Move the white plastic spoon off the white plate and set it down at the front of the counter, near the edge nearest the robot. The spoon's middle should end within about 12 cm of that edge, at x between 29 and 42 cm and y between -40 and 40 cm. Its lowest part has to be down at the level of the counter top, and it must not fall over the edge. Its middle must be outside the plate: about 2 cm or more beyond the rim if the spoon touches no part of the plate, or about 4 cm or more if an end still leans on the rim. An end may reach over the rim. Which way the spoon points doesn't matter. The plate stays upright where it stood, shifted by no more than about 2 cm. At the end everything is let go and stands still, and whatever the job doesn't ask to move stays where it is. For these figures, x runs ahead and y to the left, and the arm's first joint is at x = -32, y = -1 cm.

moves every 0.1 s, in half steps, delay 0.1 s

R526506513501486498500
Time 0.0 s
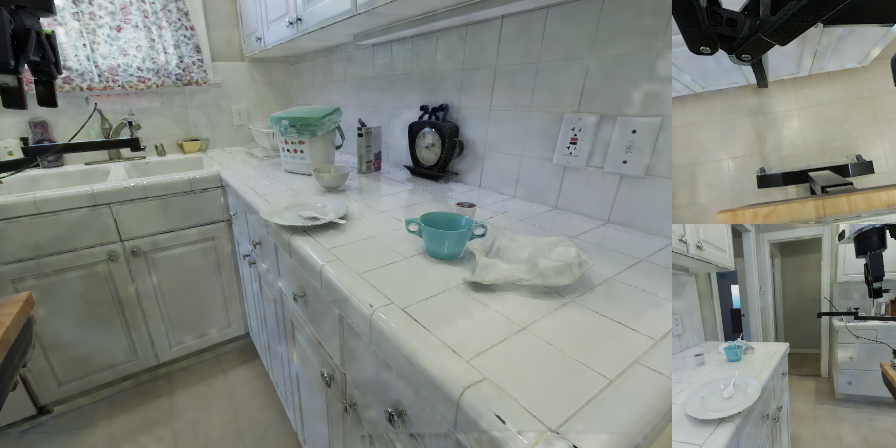C522 R402505365485599494466501594088e320419296

R551514527503472500500
R595526546504450498500
R631534563504432501500
R656540577504420501500
R670546586505414504500
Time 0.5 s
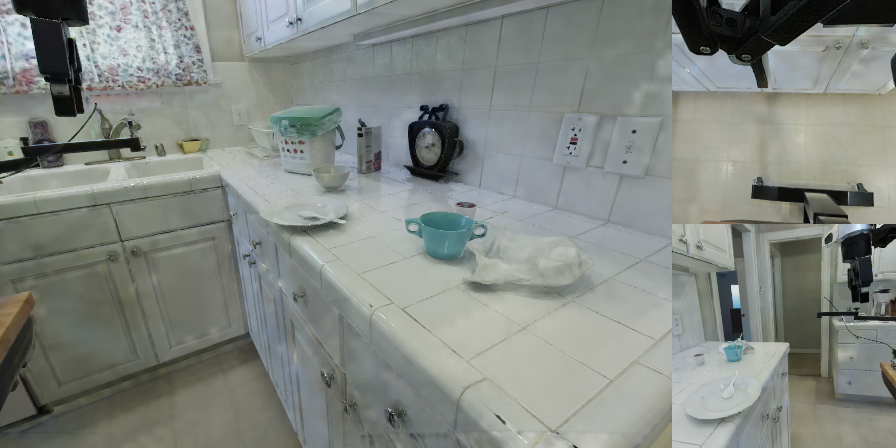C522 R415509371490599494441499581088e331415303

R676552591503410503500
R679554594503408503500
R679556594503408503500
R679556594504408501500
R679556594503408500500
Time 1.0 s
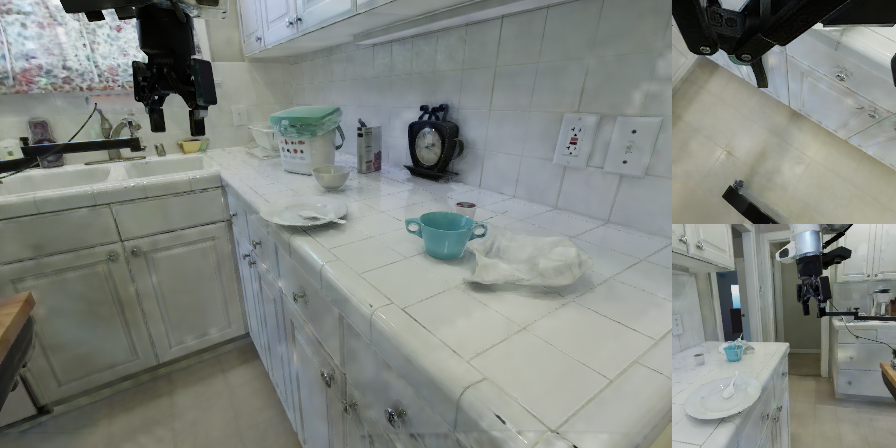C522 R442517384493600494409496542088e357411318

R680558592504408498500
R679562591504408498500
R679566591505408497500
R677572587505410497500
R677574584507410498500
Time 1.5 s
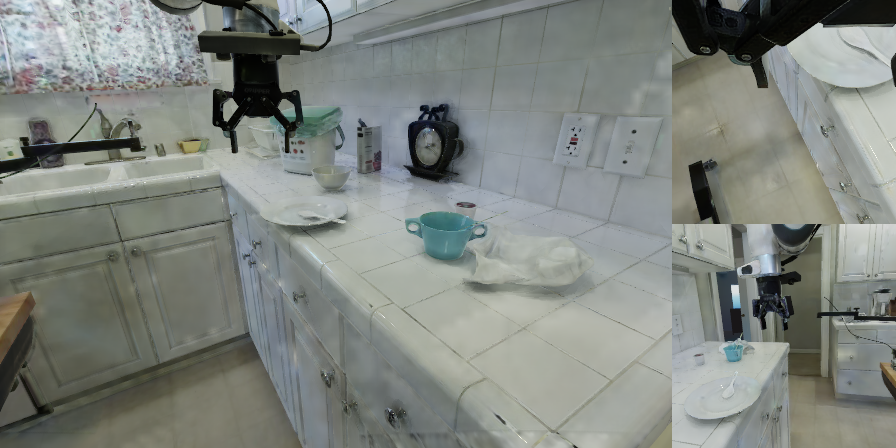C522 R473530400497600496402496481088e385420335

R662574576507418498500
R651572574507424498500
R627564564505436497500
R609556558504444498500
R584542547504456498500
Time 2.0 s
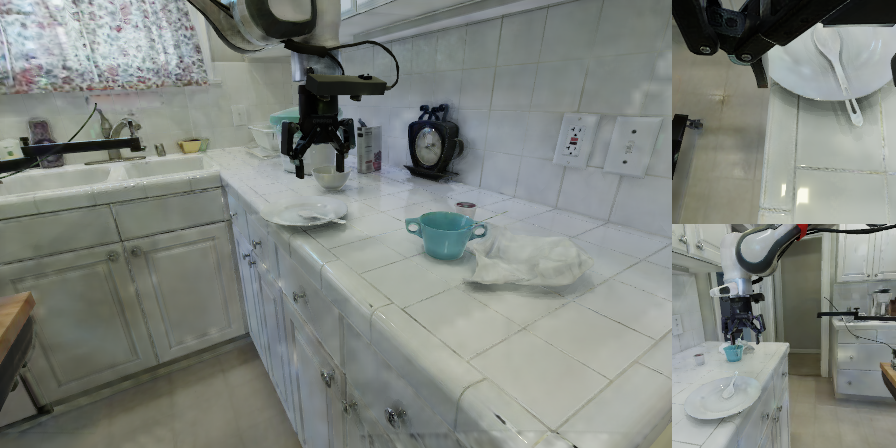C522 R494542410499600498418498443088e403435345

R566532537503464500500
R542516521500476500500
R528504511499486502500
R516496506499492502500
R509492502
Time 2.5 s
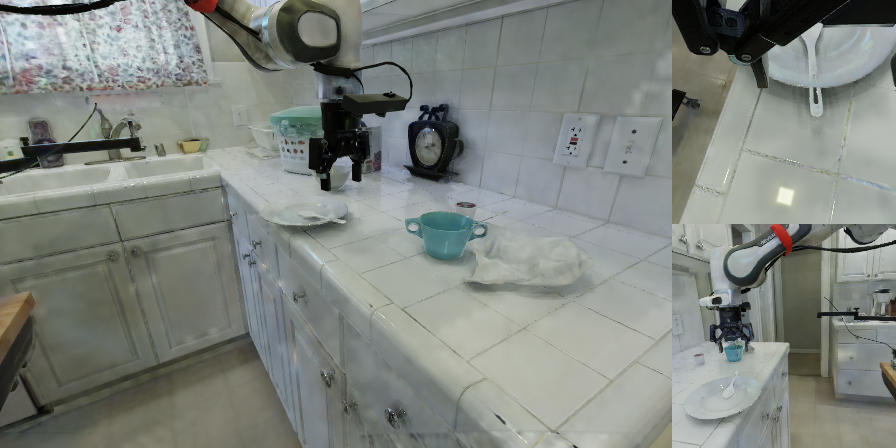C522 R503548415500600500429500430088e410444348

R507492501
R504494498
R504496498
R504500498
hold
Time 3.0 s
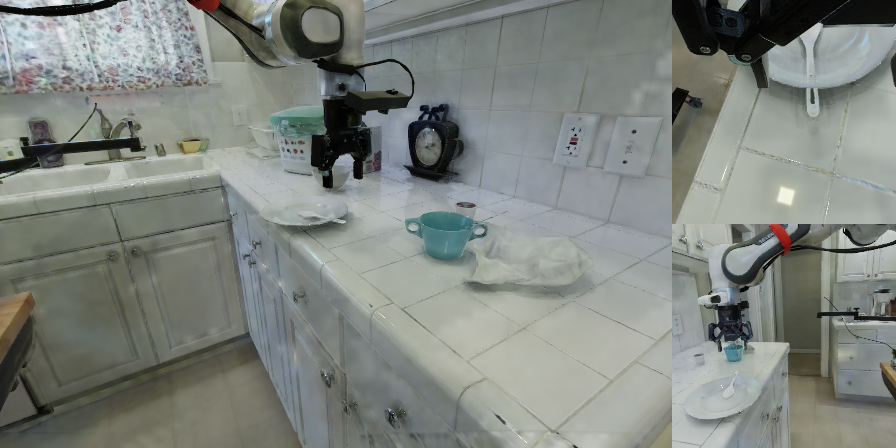C522 R504547415500600500430500429088e411445348

hold
hold
hold
hold
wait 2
R492522503500500500460
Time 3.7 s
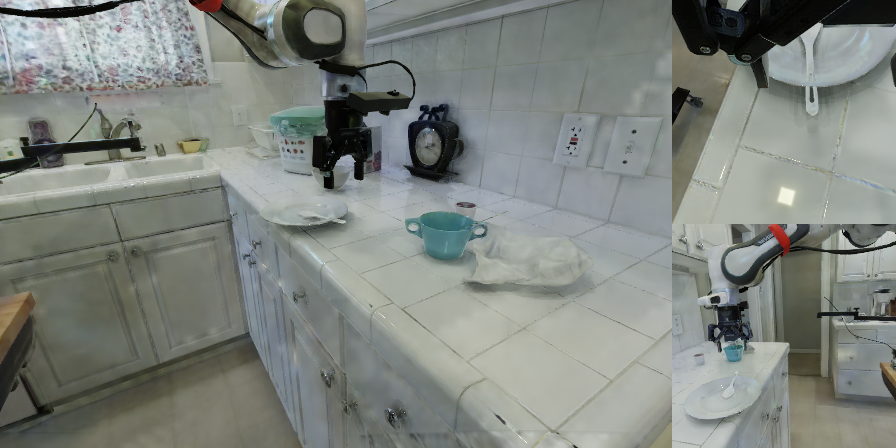C522 R504547416500600500430499428088e412446348

R485546508500500500460
R484568510500500500460
R486582509501500498466
R492582509501500496476
R495574506501502496485
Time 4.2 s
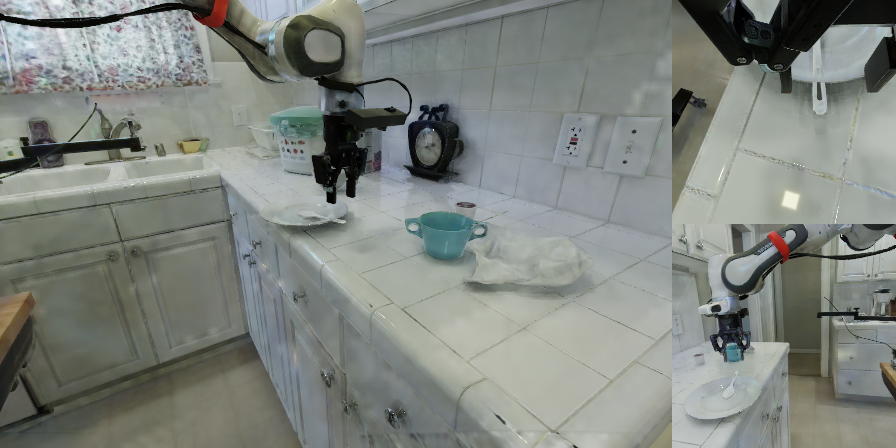C522 R502555416498600499431498428052e413449349

R498560506501502496495
R499548504502502494500
R502534504502502494500
R500526503502502494500
R500516503501504496500
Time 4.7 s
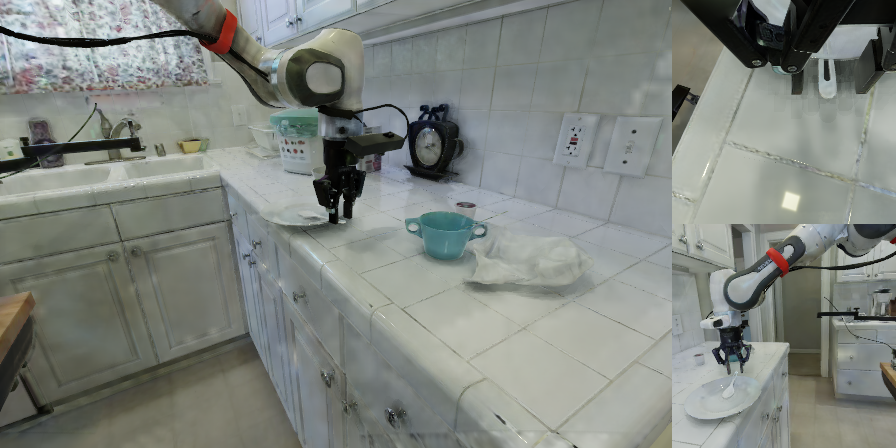C522 R502566417497600499432498427042e415453350

R500510503500504494500
R500506503501504493500
R500506503501504493500
R500506503502504494500
R499506502501504496500
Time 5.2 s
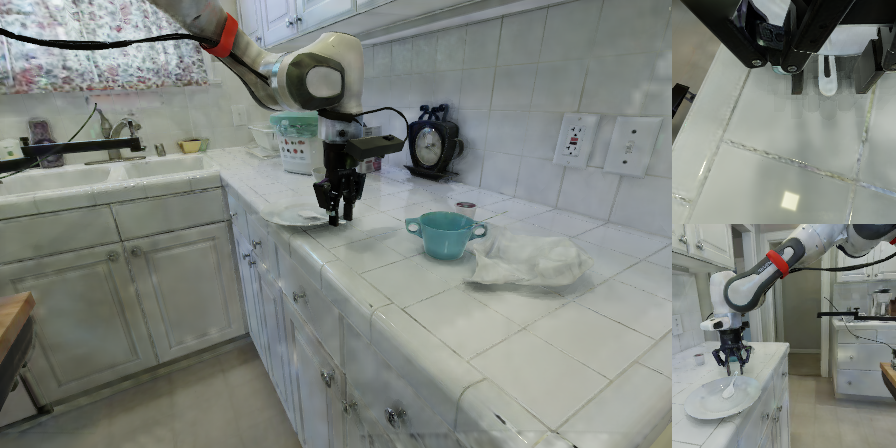C522 R502567417498600500432498427042e415454351

R497504500
hold
hold
R500496494
R500494494
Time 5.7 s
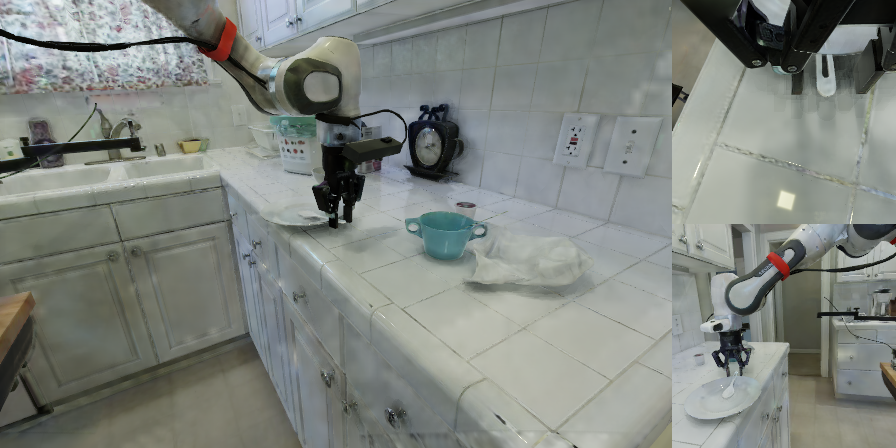C522 R502568418499600500430500428042e415454351

R500494494
R498494496
R497494497
R496496499
hold
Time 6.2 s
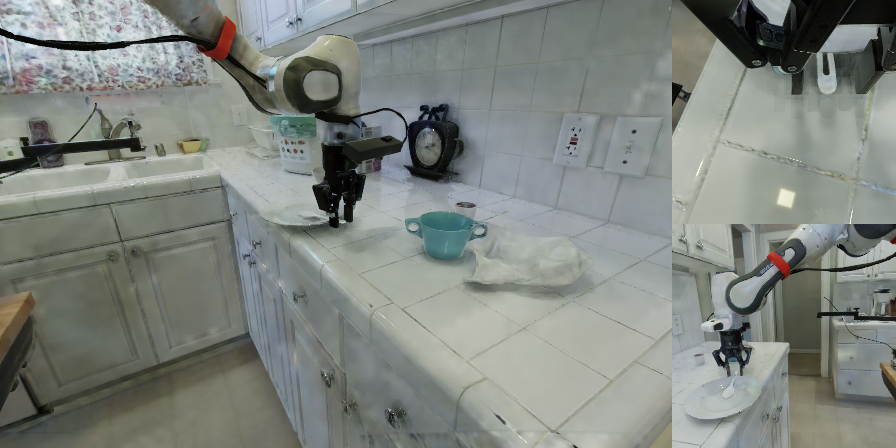C522 R502567417500600500430500428042e415453351

hold
hold
hold
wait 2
R502500501500500500460
R502500501500500500460
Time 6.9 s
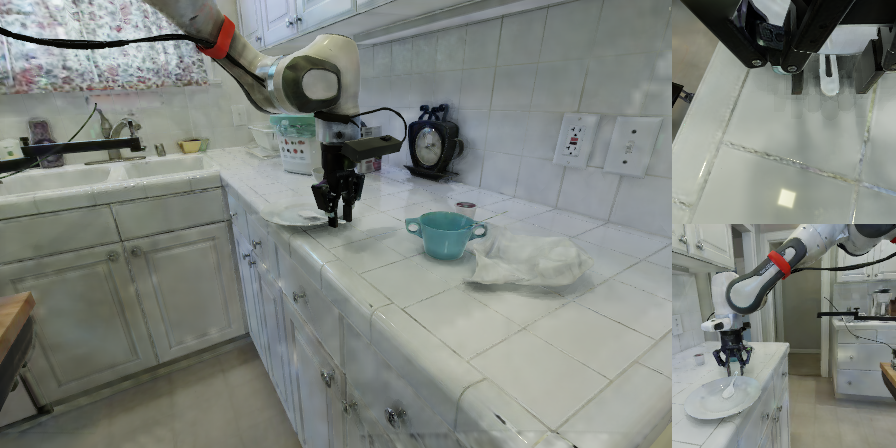C522 R502567417500600500430499428040e415453351

R502500501500500500460
R502500501500500500470
R502500501500500500479
R502500501500500500488
R502500501500500500489
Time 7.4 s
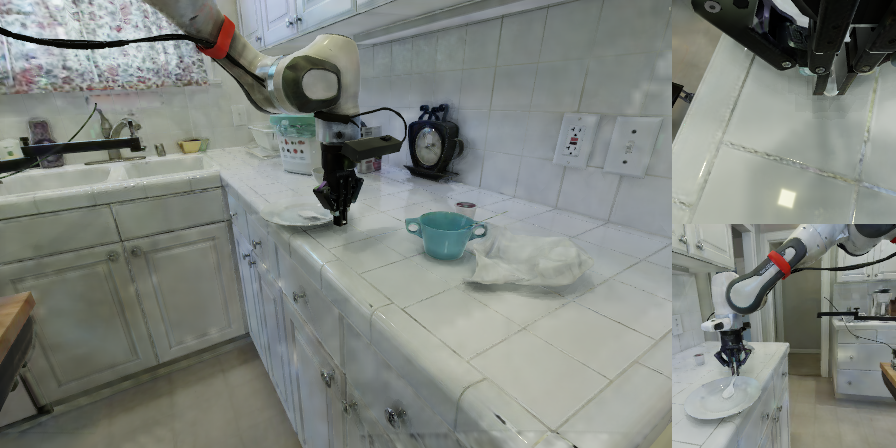C522 R502567417500600500430499428012e414452351

R502500501500500500489
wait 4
R501478498
R503456497
R512432471
R518414444
R528424405502500504490
R532444376502498507490
R530474364503496508490
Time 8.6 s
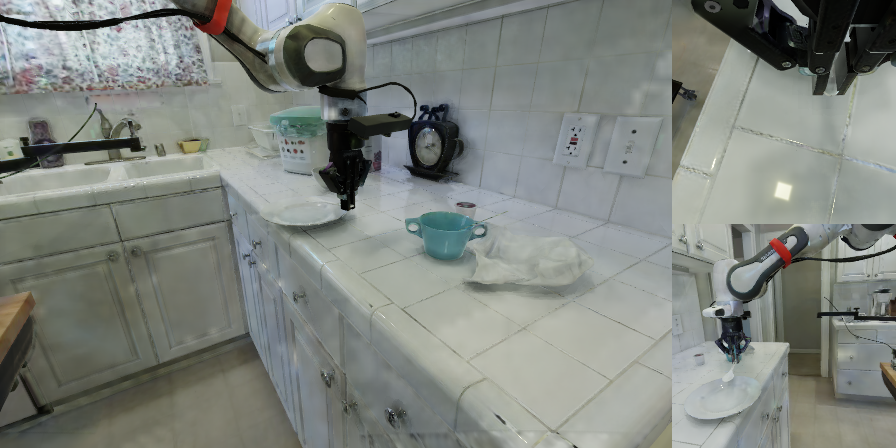C522 R507556411502600500429501429012e413448347

R524496367505496510490
R515516386506496511490
R510526404508496509490
R503542430509496508490
R501554450508494507490
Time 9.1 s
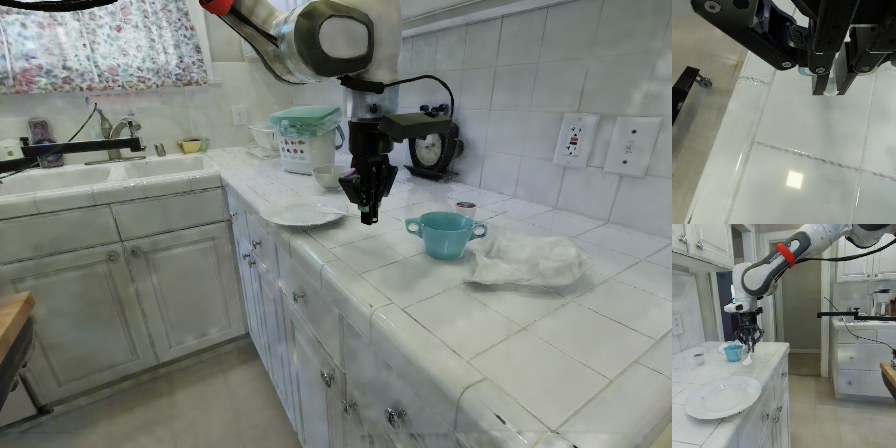C522 R515555386499600499429498430012e416445338

R500562476507494504490
R501568493509496502490
R502566504509496502490
R502562507507496501490
R502548507507496501490
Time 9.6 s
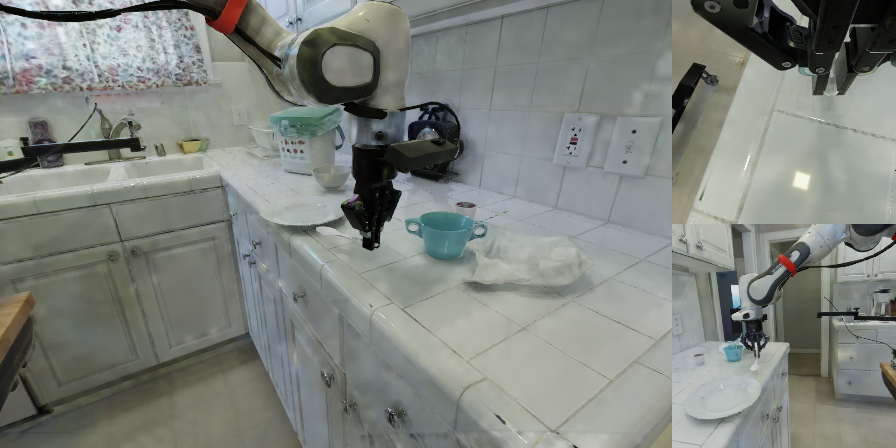C522 R514566380497600499429497429012e418447336

R505538507508496499490
R506524505508496499490
R506516505506496500490
R505512504506498500490
R505510504506498500490
